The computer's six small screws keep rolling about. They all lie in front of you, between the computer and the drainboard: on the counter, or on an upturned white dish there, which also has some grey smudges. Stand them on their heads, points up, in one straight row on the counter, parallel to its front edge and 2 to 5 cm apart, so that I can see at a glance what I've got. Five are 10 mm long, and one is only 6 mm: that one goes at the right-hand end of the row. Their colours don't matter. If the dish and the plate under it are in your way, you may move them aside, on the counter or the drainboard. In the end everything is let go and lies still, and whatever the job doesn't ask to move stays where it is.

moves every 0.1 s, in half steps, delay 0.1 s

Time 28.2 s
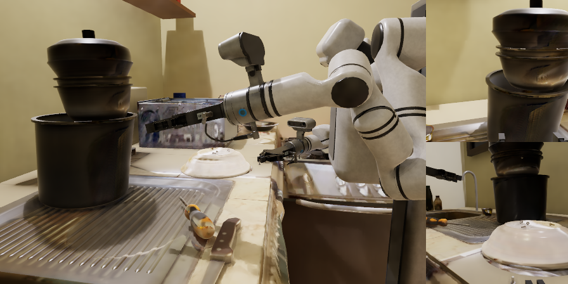C510 R540568507419510442442500582012e649538529 L475525404414525545547499588062e581544375

hold
hold
hold
R502490501
R504480501
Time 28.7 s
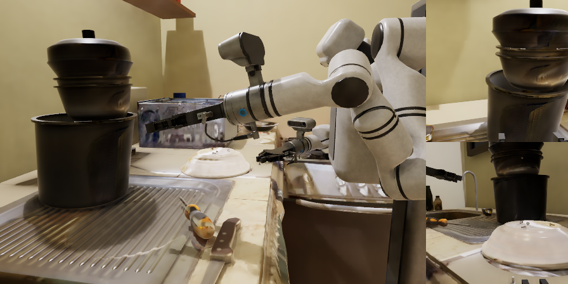C510 R540567506419510442442500581016e649538529 L475525404414525545547499588062e581544375

R503480503514494494500
R503482503527490485500
R502480501535484485500
R502480499535482487500
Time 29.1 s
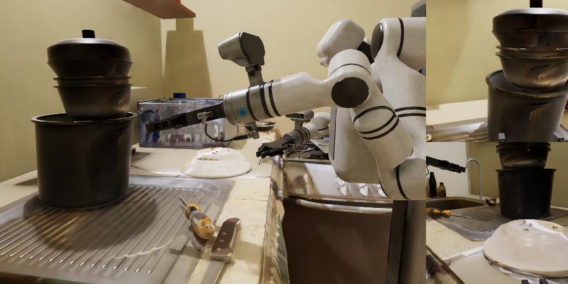C510 R540563507423523441438495578016e652533536 L475525404414525545547499588062e581544375

R501478498535480487500
R499478498535480487500
R495478496536478489500
R493478494534476489500
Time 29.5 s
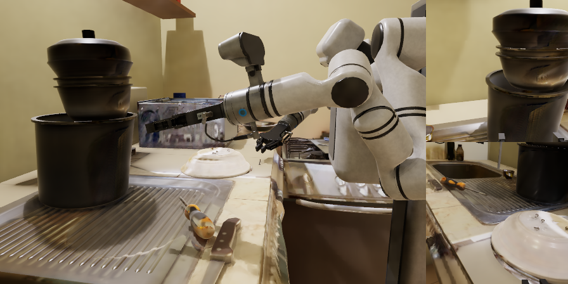C510 R540559506434544439428486568016e648523553 L475525404414525545547499588062e581544375

R489478493534474489500
R487478494536474491500
R485480494536474491500
R484480491534474491500
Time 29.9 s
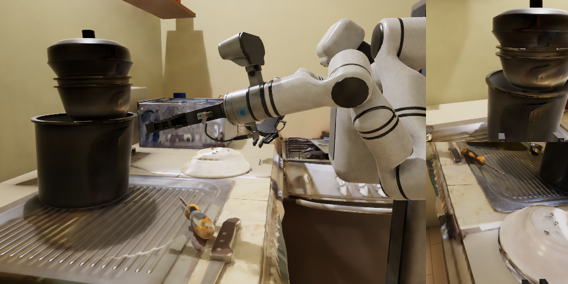C510 R537555505448563442417480552016e631510570 L475525404414525545547499588062e581544375

R478482490533474492500
R474484491533474492500
R470484490533474492500
R468482487531476492500
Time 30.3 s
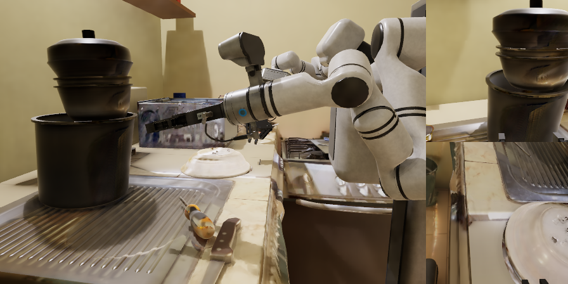C510 R533552504463579451408477532016e606497575 L475525404414525545547499588062e581544375

R467484485531476492500
R465486482529474491500
R462488479529474491500
R465492478530476489500
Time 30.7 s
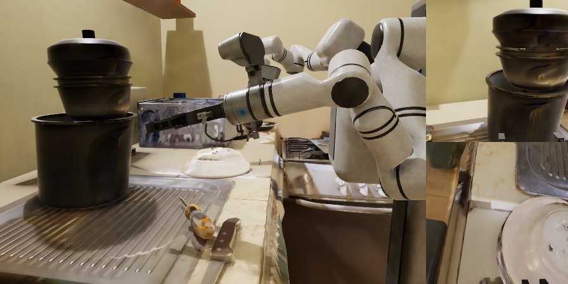C510 R526551502477591465403479510016e582487569 L475525404414525545547499588062e581544375

R465494478530476489500
R466496478525476490500
R480498482516484494500
R483500485514488494500
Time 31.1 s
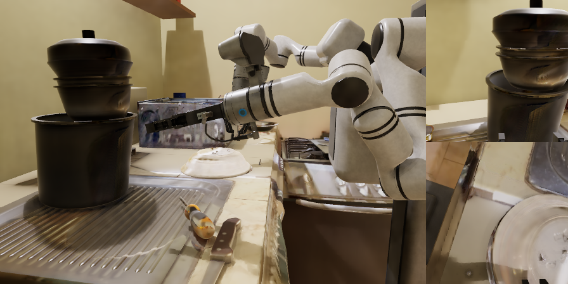C510 R519550499488597480401486491016e565481554 L475525404414525545547499588062e581544375

R484502491517486492500
R482500489514486494500
R490502491510490494500
R491502494510492494500
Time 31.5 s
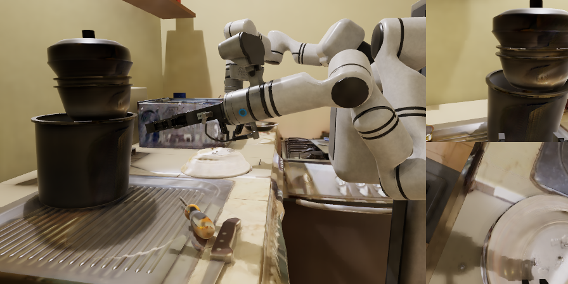C510 R516550497494599489402491481016e558478543 L475525404414525545547499588062e581544375

R493502496512492495500
R491502494510492494500
R493502494510492494500
R493504496510492494500
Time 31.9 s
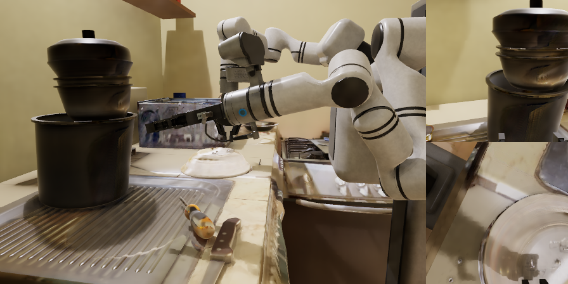C510 R514550496498600496403497475016e554477536 L475525404414525545547499588062e581544375

R493502494507492496500
R497502497
hold
hold
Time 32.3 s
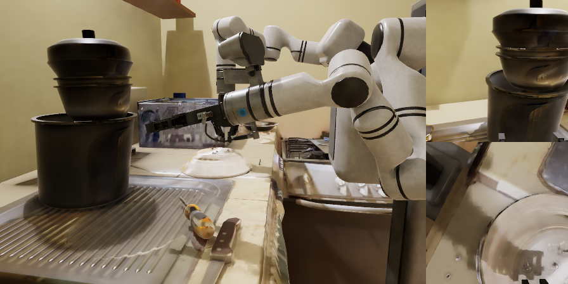C510 R513551495500600499404500471016e552477530 L475525404414525545547499588062e581544375

hold
R506510491
R507518481500502500500
R509522475
R508524477500502500500
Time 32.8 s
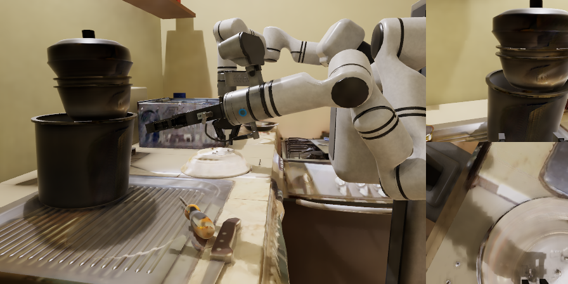C510 R513553493500600500404500472016e552478529 L475525404414525545547499588062e581544375

R506520485
R504516495
R500512500
R500510500
